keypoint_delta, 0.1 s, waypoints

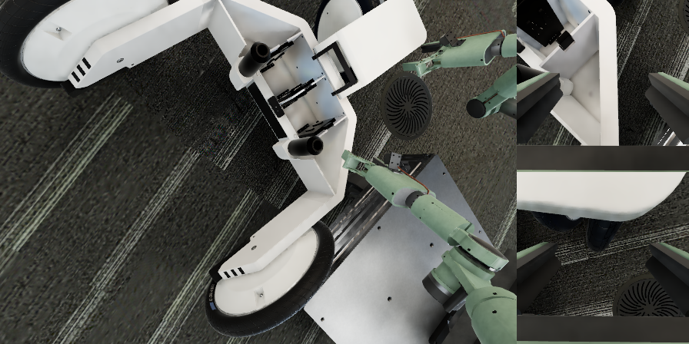R 680 590 305, -19 96 21, 75 0 66, 75. L 458 547 12, 9 90 43, 98 0 -20, 75. Camera 873, 33 94 -4, 95 -33 0

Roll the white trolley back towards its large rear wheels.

R500500500501500500500500501 L493502502498501499497501497
